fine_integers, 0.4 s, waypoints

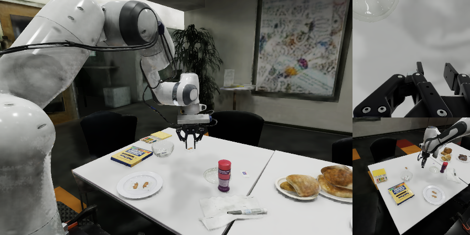R 679 17 100, 0 -1 -100, -53 85 0, 36. Camera -108 -440 509, 79 54 -28, 56 -83 -3
67935,1747,9965,8666,-30166,80,3633

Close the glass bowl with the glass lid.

63818,-14056,8760,9084,-30058,-2,3604
